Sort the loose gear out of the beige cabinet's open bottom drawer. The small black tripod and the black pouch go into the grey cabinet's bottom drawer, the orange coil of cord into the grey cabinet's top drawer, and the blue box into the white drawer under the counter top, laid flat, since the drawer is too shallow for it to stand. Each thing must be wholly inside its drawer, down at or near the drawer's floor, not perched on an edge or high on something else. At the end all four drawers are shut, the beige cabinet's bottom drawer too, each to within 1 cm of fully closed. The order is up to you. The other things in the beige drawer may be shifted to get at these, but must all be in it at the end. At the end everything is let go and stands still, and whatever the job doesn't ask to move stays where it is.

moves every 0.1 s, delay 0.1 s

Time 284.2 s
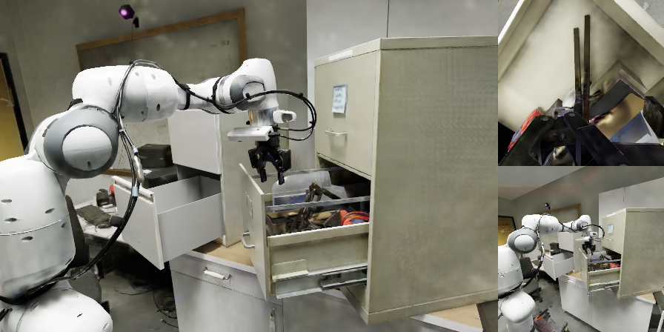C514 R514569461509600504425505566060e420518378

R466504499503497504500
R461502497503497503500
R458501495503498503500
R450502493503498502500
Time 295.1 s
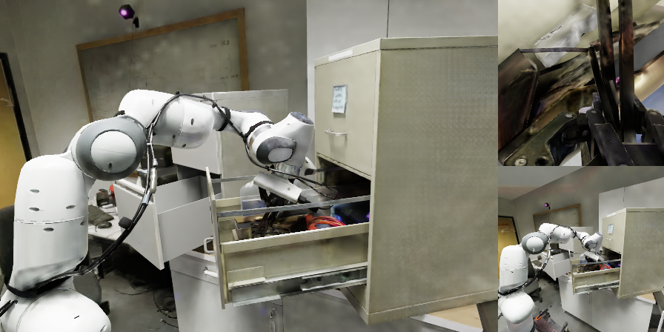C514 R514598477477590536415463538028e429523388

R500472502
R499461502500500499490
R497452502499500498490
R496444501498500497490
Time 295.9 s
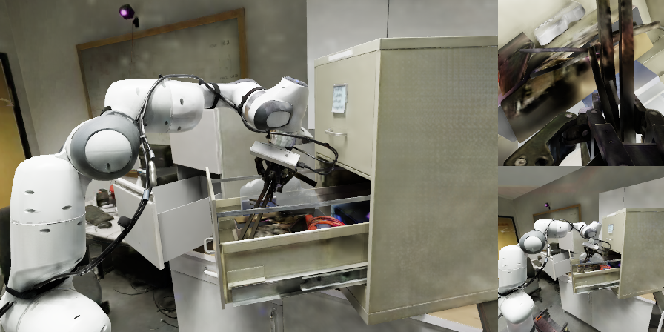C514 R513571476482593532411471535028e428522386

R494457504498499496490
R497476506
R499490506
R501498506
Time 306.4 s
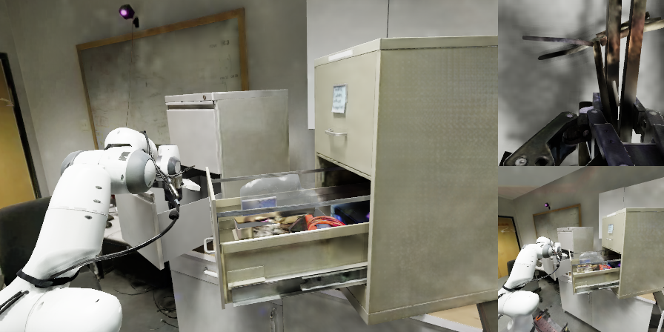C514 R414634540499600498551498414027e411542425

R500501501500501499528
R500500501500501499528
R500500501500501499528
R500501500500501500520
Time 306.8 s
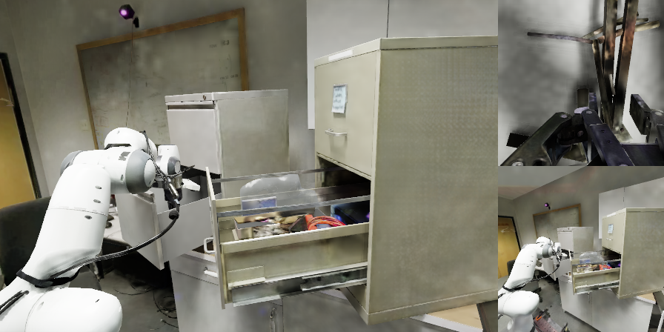C514 R414634541499600498551499414044e411542424

R500503500499501500511
R501505500
R500505500
R499505500
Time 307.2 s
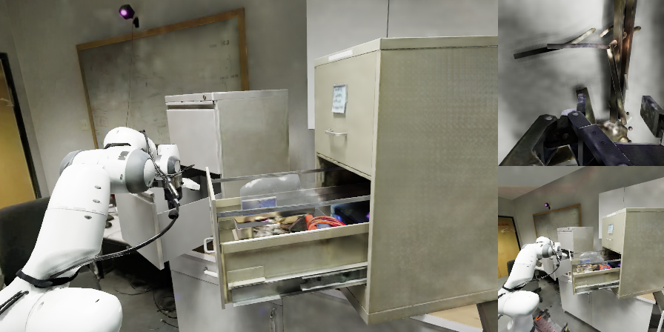C514 R415634541500600498551499414055e411542424

R499504500
R499503501
hold
hold
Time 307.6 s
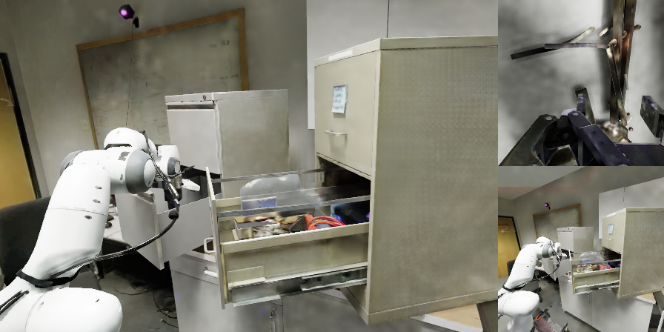C514 R414635540500600497550498413055e411542425

hold
R500498501
R500498501
R499494500
R499490499
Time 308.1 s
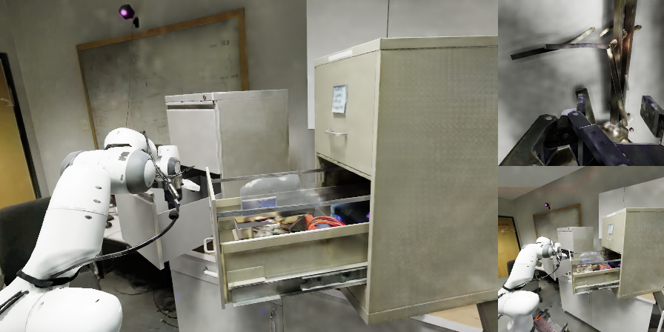C514 R414635540500600497550498413055e411543425

R496476497
R494465495500501500500
R492453493501505501500
R490445491502508501500
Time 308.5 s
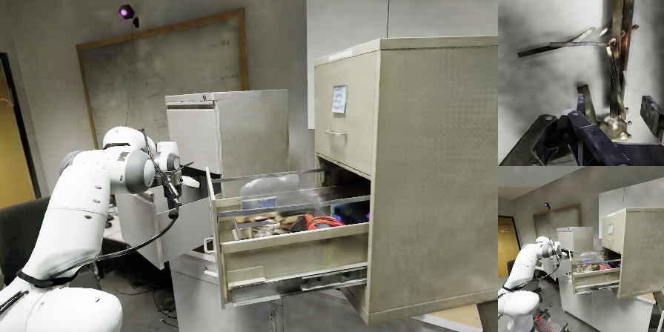C514 R414628541500600498549498413055e410541424

R488442489503512502500
R486443489504515503500
R484445489505519504500
R483447489505521505500
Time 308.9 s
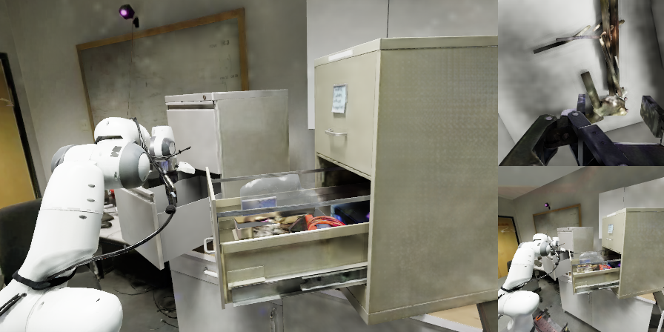C514 R412613540501600502538501408055e409537420

R483448489506523506500
R483448490506523506500
R484448490506524506500
R484448489506524506500
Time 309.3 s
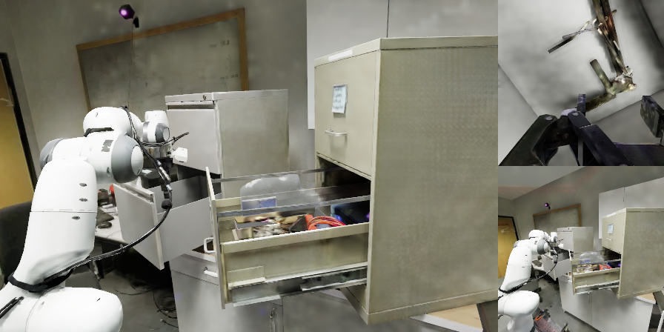C514 R408597540499600509516509402055e408532414

R485449490506524506500
R485449490505524506500
R488459491504520506500
R490468492503515505500
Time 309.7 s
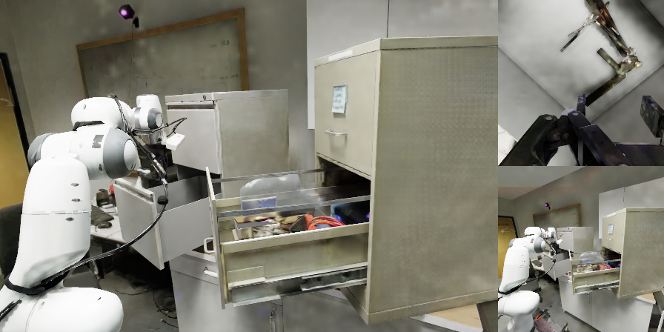C514 R405582539499599516491516402055e406529409

R493482494502509504500
R495492495501505503500
R496498495500502503500
R496500496
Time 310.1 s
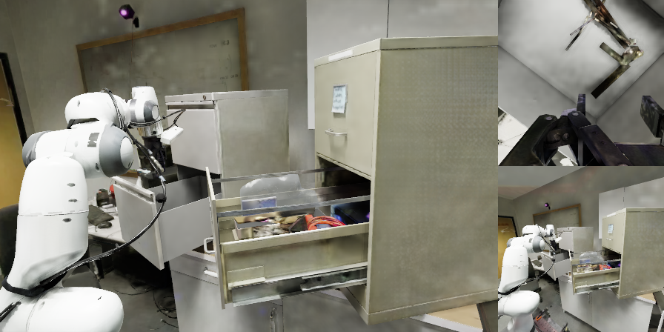C514 R404576538499598519481518404055e406527407

R496500496
R496500496
R497500496
R498500496
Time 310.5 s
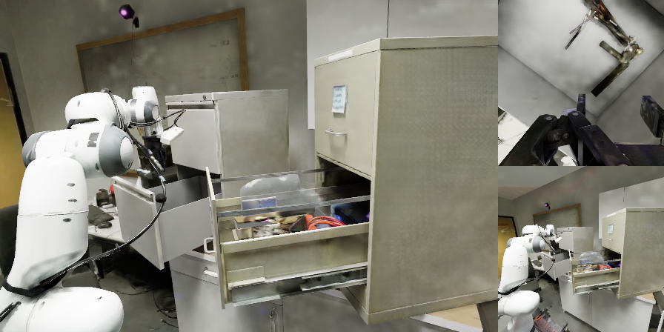C514 R403576538498598519480518404055e406527407

R499500496
R499500496
R500500496
R500500497
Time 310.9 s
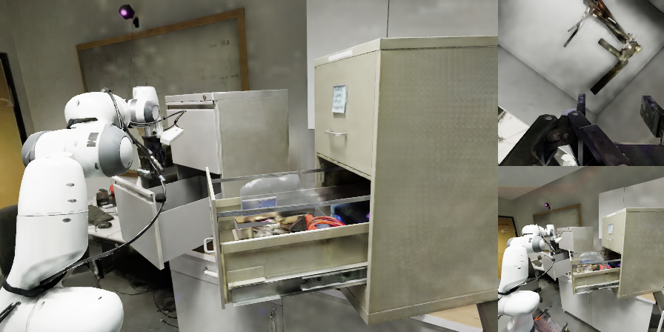C514 R403575537497598518480517404055e406527407

hold
hold
hold
R500500502
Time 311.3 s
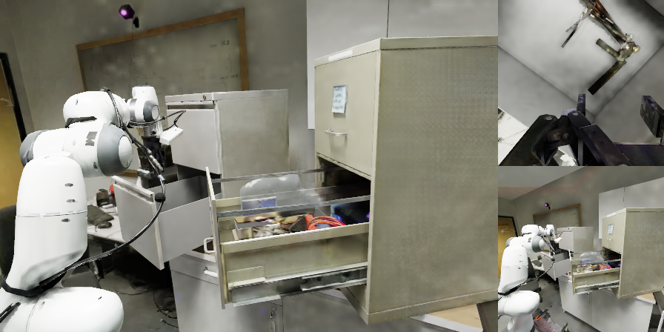C514 R403575536497598518480517404055e406526406

R500500502
R500500502
R500500502
R500500502
R500500502
R500500502
R500500502
R500500502
R500500502
R504499500500503501483
R509497497500505501482
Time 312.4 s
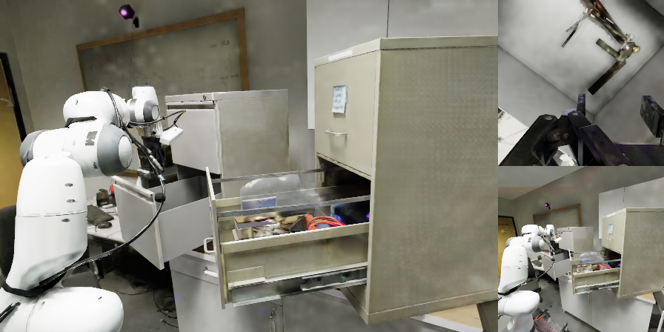C514 R403575537497598518480517403054e406526406

R519493491501512502486
R528489485501518503500
R535485478501524504500
R538484473501527505500
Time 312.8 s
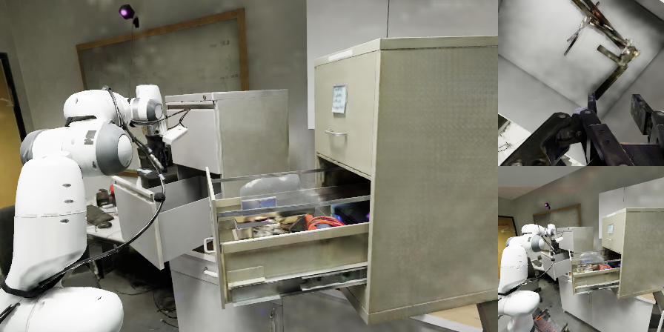C514 R408574535497598519471517406037e407525404

R539484471501528505500
R538485471501528505500
R537486471501528505500
R536486472501529505500
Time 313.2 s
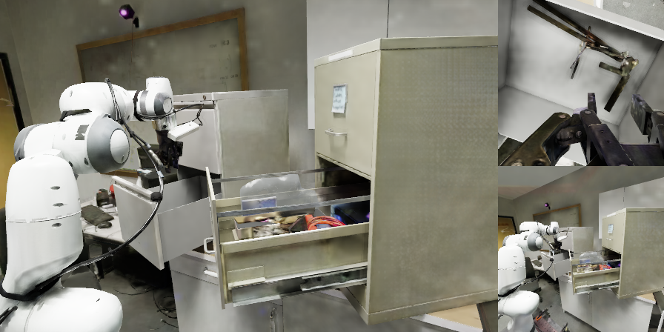C514 R422568529498598521447517417037e408522397

R536487472501529505500
R536487473501529505500
R535487473501528505500
R535487473501528505500
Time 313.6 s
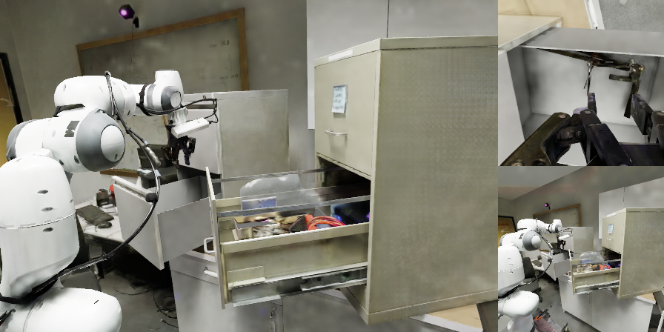C514 R434564521500597523426515434037e410520391

R535487473501528505500
R535486472501528505500
R535486472500528505500
R535486472500528506500
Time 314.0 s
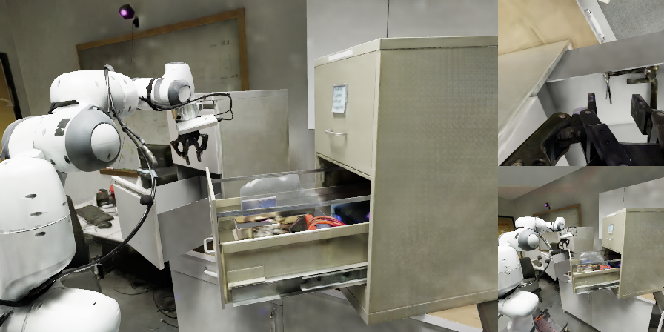C514 R447559515502597525411513456037e411518386

R534488472500528506500
R534489472499528506500
R533493471499528506500
R533496471499527505500
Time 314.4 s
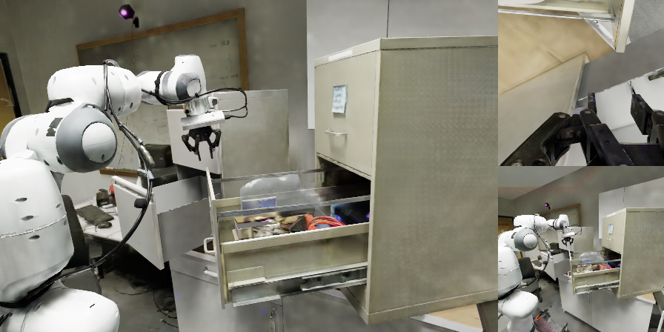C514 R459554508504596527402510481037e412517382

R533501471499527505500
R533504471498526505500
R533509471498525504500
R533513472499525504500
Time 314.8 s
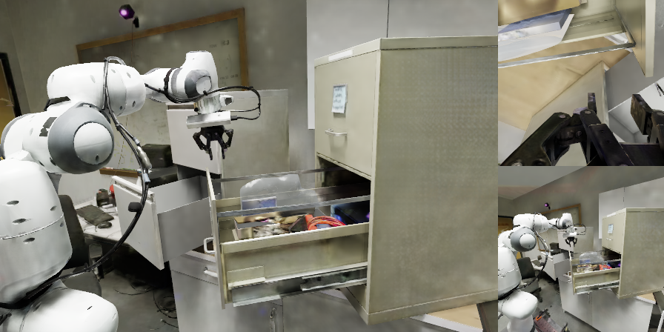C514 R471554501506596526400505506037e413517380

R533518472499524503500
R533520473499524502500
R534521474499524501500
R535521474499524501500
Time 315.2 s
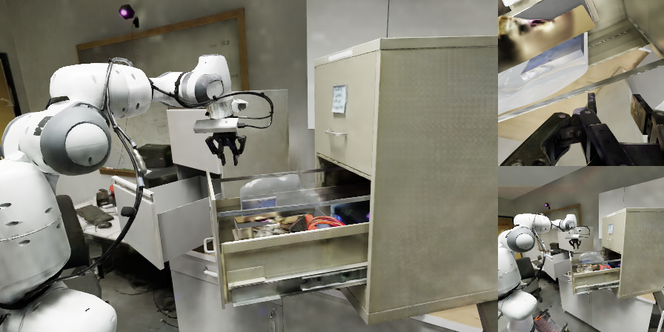C514 R482559493507597524404500528037e414516377

R536521473499524500500
R536521473499524500500
R536522473499523499500
R535522473499523499500
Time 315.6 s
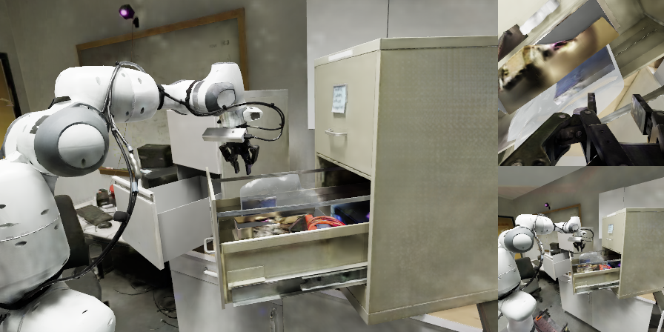C514 R493565486510597523413497549037e415516376

R535523473498523500500
R535524474498522500500
R535525475498522500500
R536526476498522499500
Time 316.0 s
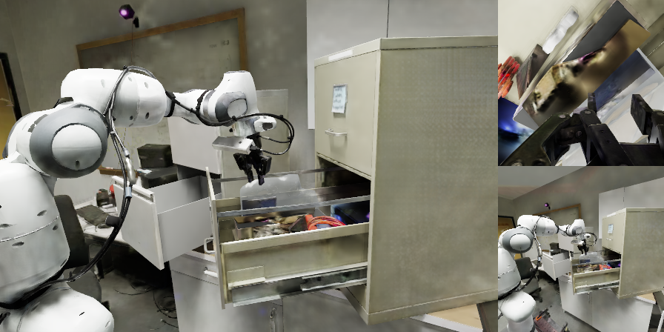C514 R504572478512597522425495566037e416516375

R537527478497521499500
R537528479497521499500
R535527482497519499500
R531525484497517499500
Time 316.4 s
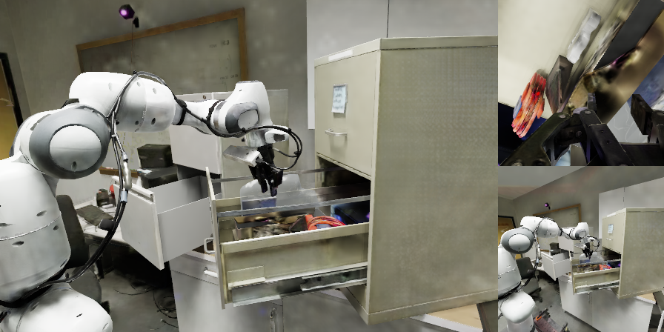C514 R514580471514597519439493579037e417517375

R527521487497515499500
R520514491497511499500
R517511493497510499500
R515509495497509499500
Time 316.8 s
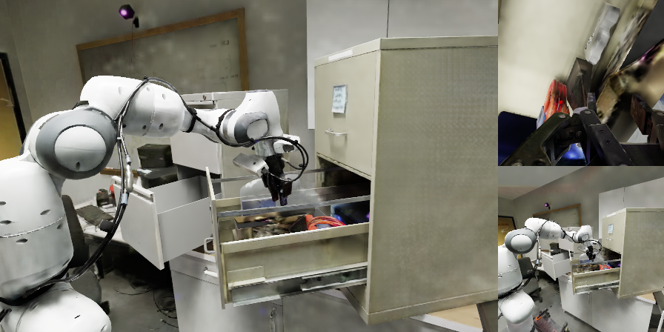C514 R520586467515597517449493586037e420517377

R514509495497508499500
R513508496497507499500
R513508496497507498500
R513507497497506498500
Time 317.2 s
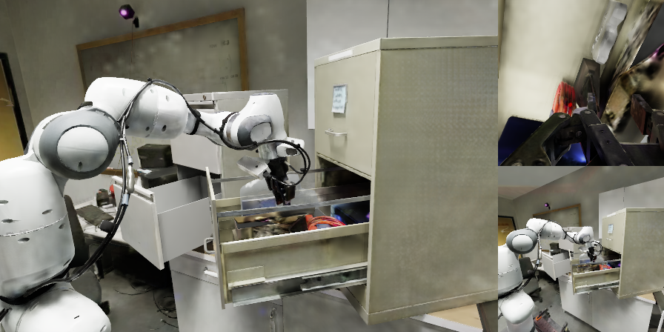C514 R523588465515598516454492589037e420518378

R512507497497506498500
R511506497497505499500
R510505498497505499500
R508504499498504498500
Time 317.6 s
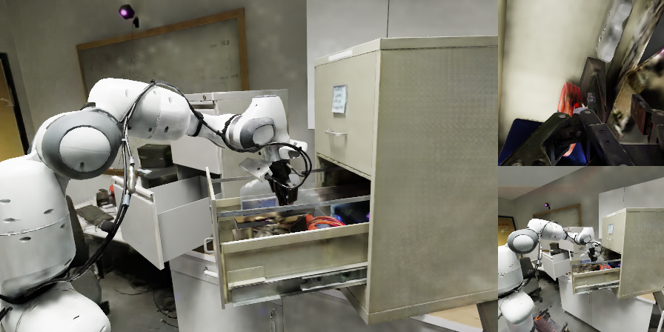C514 R525589464515598515457493590037e421518378

R507502500498503498500
R505502501498503498500
R504502500497503499500
R504502500497503499500
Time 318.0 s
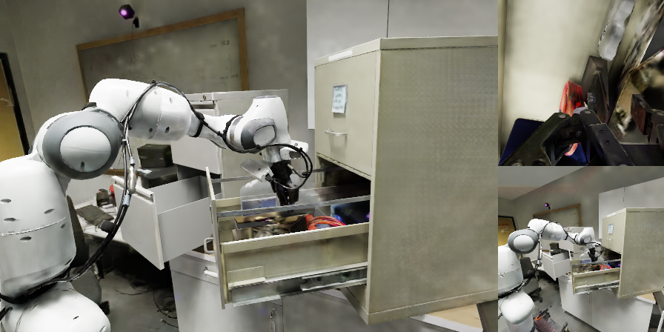C514 R526590464516597516458492591037e421518379

R504502500497502499500
R503501501
R503499502
R502498501
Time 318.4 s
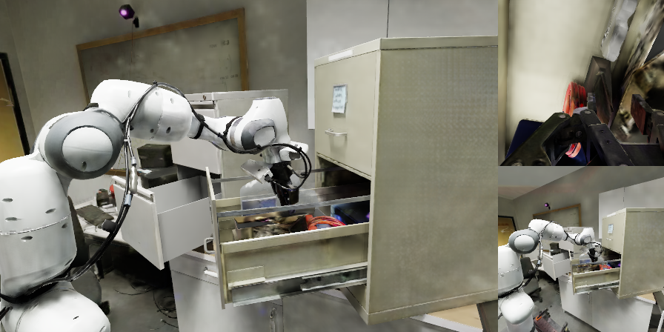C514 R526591464517598513460494591037e422518379

R502498500
hold
hold
R498500499
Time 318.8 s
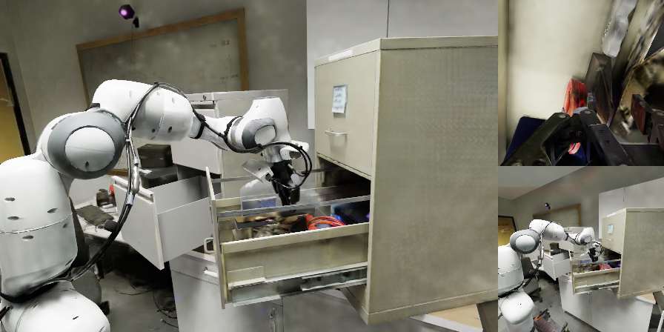C514 R527590464518598513460495592037e422518380

R497500499
R498500499
hold
hold
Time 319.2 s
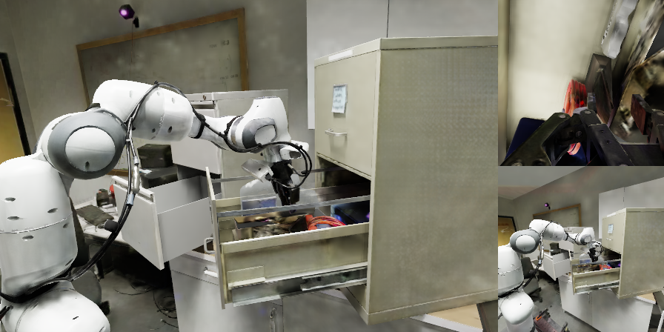C514 R527590464517598513460495592037e422518380

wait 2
R501504500
R502508501
R505522503
R509535505
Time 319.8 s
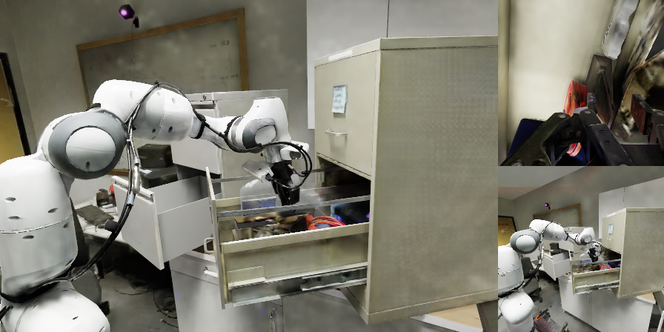C514 R527591464517598512460496592037e423519380

R511539506501501499500
R511541507
R509537507
R507531507503500499500
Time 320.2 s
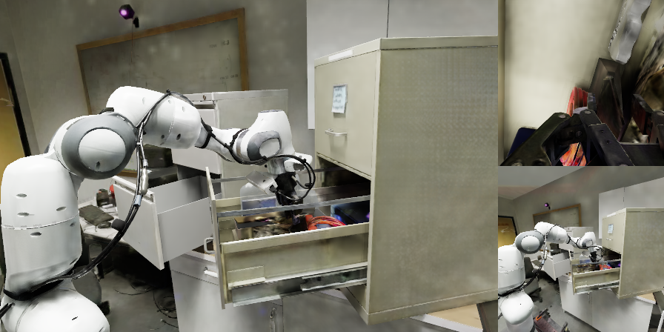C514 R530601465517598510461498592037e425520384

R504524506504500500500
R502519506504500500500
R501516506505500500500
R501514506505499500500
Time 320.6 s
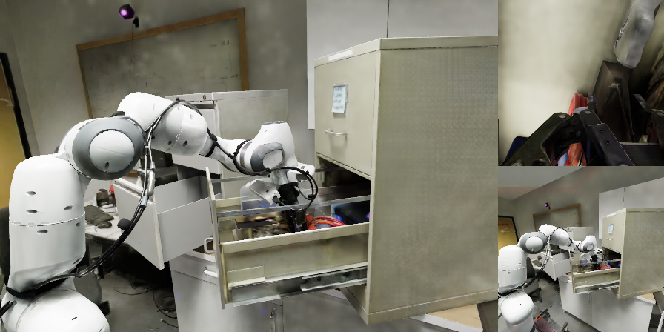C514 R532609465517598509462499592037e427522387

R500513505504499500500
R500511505504499500500
R500511505504499499500
R501512504504499499500
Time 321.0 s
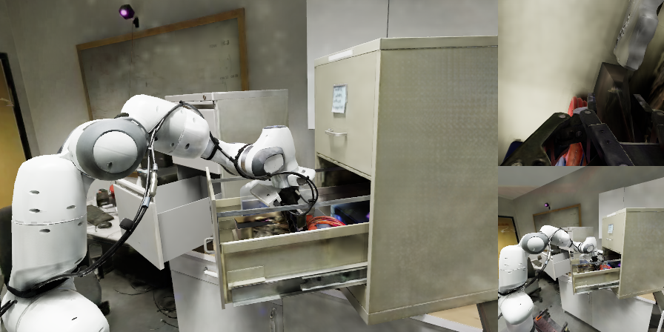C514 R532612466517598509462498593037e428522388

R500511504504499500500
R500509503504499500500
R500507503504499500500
R500505503504499499462
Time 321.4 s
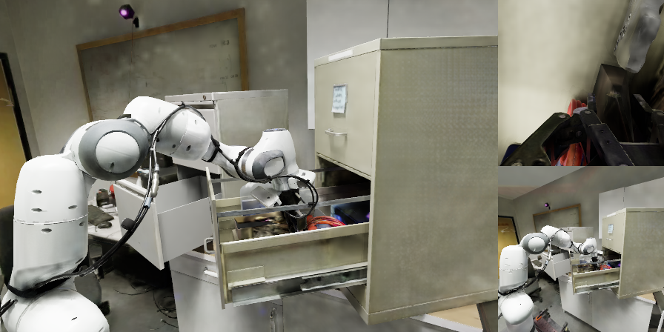C514 R532613466517598509462498593037e429523389

R500504503504499499462
R499504503504499500466
R499505502504499500475
R498505501503499500482
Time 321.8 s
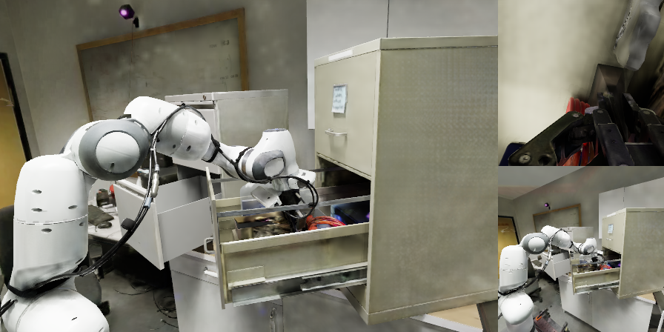C514 R533613467518598510462497593018e429523389

R497505501502499500482
R496504500501499500482
R496504500
R496504500
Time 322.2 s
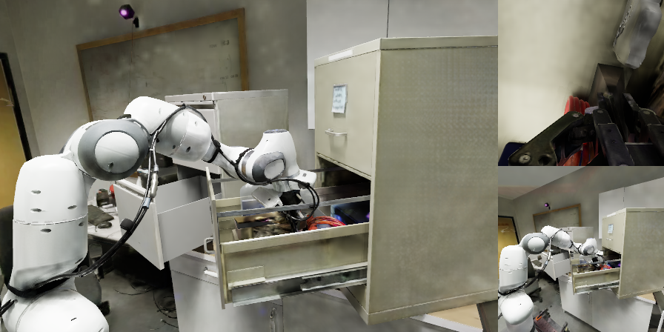C514 R533613467518598512462496592018e429523388

R496504500
R496504500
R496504500
R496504500
R496504500
R496504500
R496504500
R496504500
R496504500
R496504500
R495499500
R495493499
R494477499
R493461498
R491441497500498500490
R489426496
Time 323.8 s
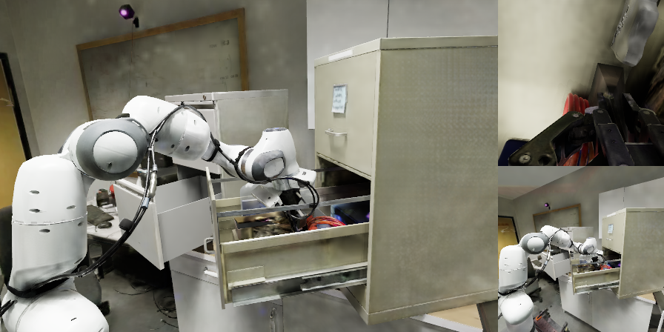C514 R533611467518597513462495592018e428522387

R487415495499496499490
R486411494499495498490
R485409493498495497490
R486410492497495497490
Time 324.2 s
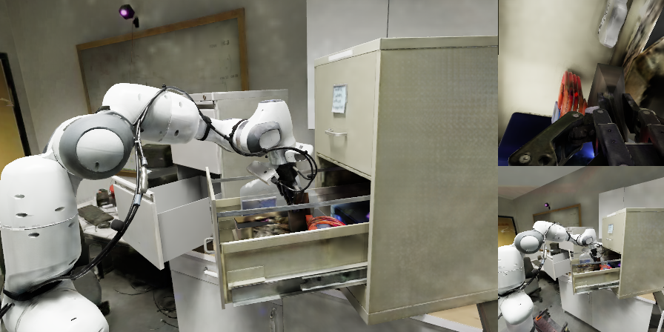C514 R530589467518597516459493591018e424520382

R488425493497496497490
R491439493496497497490
R495463494496498498490
R498479494496499499490
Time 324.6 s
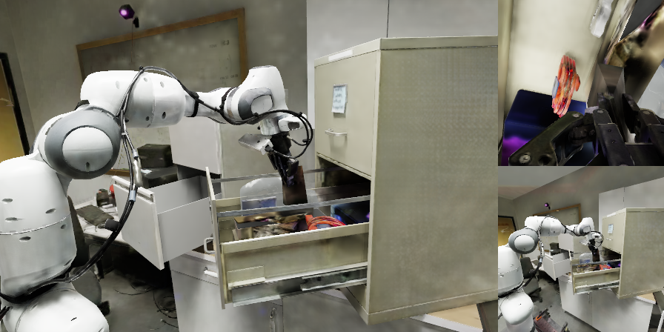C514 R526569467519597517455493589018e422518379

R500489495496500499490
R501492495496500499490
R501492495496500499490
R501491495496500499490
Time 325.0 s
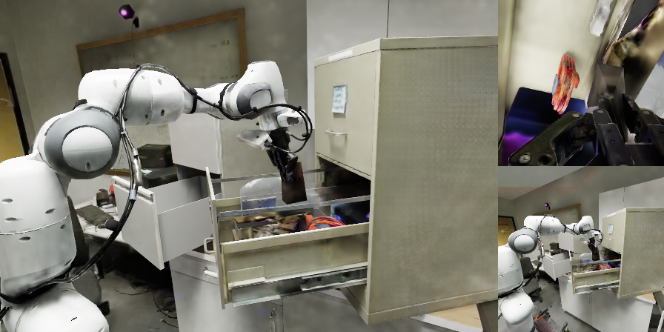C514 R526567466519597517454494589018e421518379

R501492496497500499490
R502494498
R502497499
R502500500
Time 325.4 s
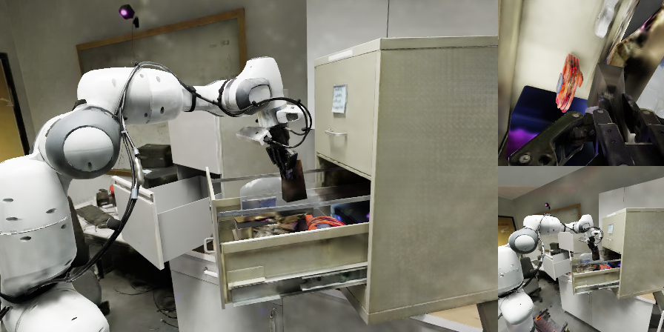C514 R526564465520597514453496588018e422518379

hold
hold
hold
hold
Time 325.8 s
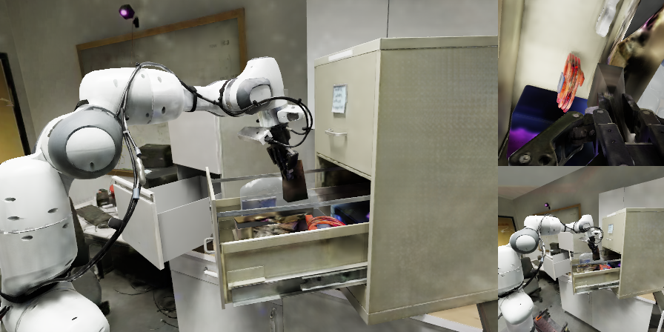C514 R526565465520597514454497589018e422518380

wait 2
R496497502
R492495505501499500490
R483489512502496500490
R475484517502494500490
R468479522503493500490
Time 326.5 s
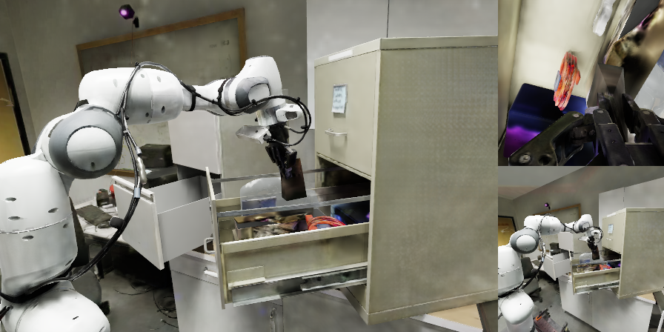C514 R525563468520597515452497588018e422518380

R463476524504491501490
R462474524504491501490
R462475524504491501490
R462475525505490502490
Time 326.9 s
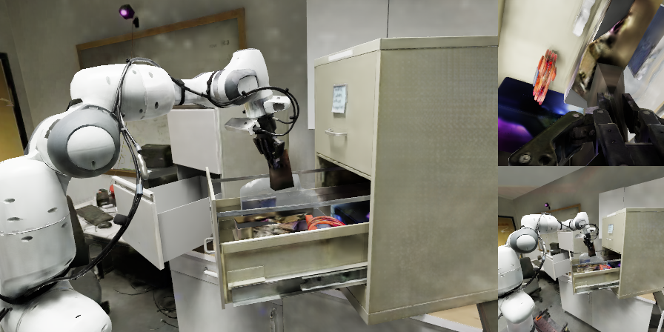C514 R516557475520596518446496584018e420518380

R461476526505490502490
R461477527505489502490
R460477528505489502490
R461478527505489502490
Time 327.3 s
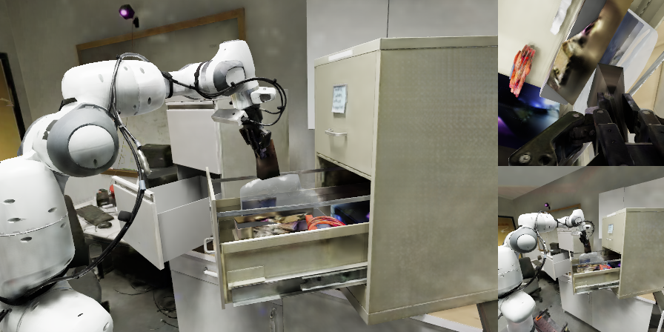C514 R506550483519596522439493579018e418518380

R460482528504488502490
R459486528504487502490
R462491526503488502490
R462498527503488502490
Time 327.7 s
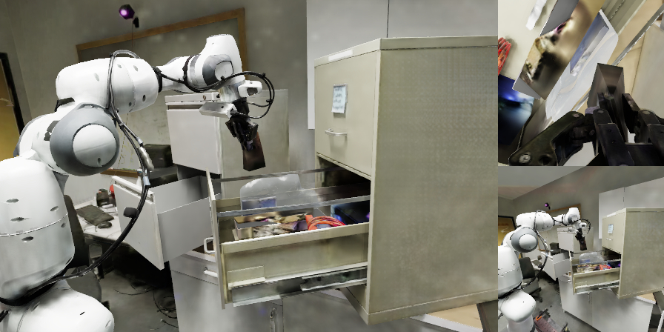C514 R495544491517595527432492572018e417518381

R461505528502487502490
R464508527502487502490
R464514527502487501490
R464520528501487501490
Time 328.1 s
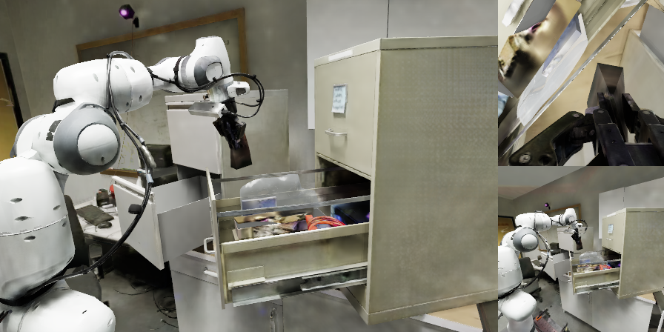C514 R484545499514595528424492565018e415518382

R464523529502487501490
R464525530502487500490
R464526530502486500490
R464525529502486500490
